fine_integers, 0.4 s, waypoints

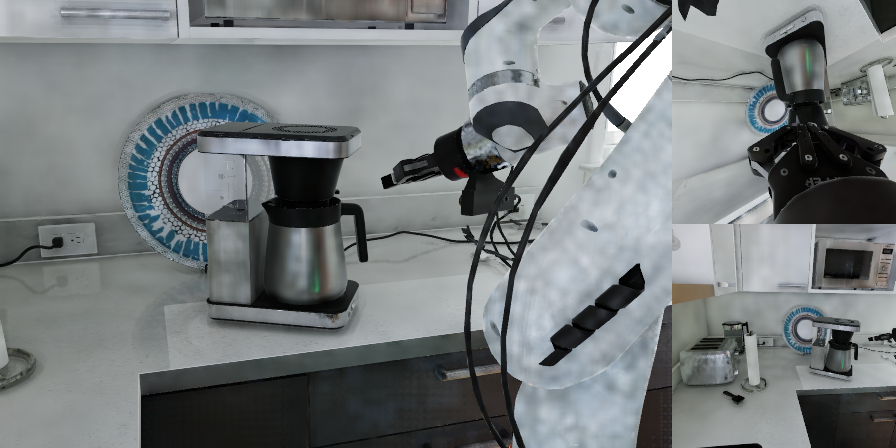R 449 -298 261, 91 7 -41, -3 99 10, 0. Camera -197 557 464, 65 -72 -25, -74 -67 0
44908,-29785,26106,324,19986,1252,0

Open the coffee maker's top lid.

47077,-30861,30758,-482,17703,578,22
